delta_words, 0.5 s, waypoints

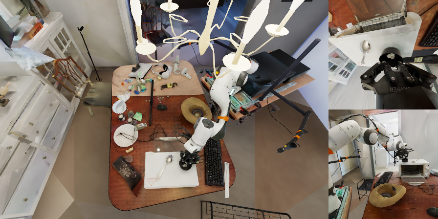R 142 954 197, -28 86 -43, 96 22 -20, 27. Camera 1195, 0 84 55, 100 0 0

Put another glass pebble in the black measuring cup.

R right 1 away 2 close 1
